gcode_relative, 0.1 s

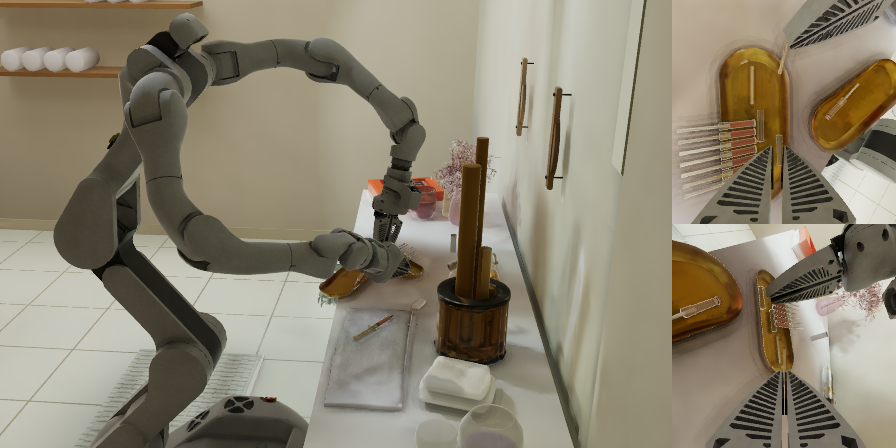R 544 75 42, 41 78 -47, 53 22 82, 2. L 477 205 33, -19 -17 -97, -78 -57 25, 12. Camera 552 -1767 836, -10 93 -34, 99 10 0

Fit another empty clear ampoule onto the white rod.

T1 G91 G1 X0.0 Y0.0 Z0.0 A0.0 B0.0 C0.0 S0.0
T2 G91 G1 X0.0 Y0.0 Z0.0 A0.0 B0.0 C0.0 S12.1
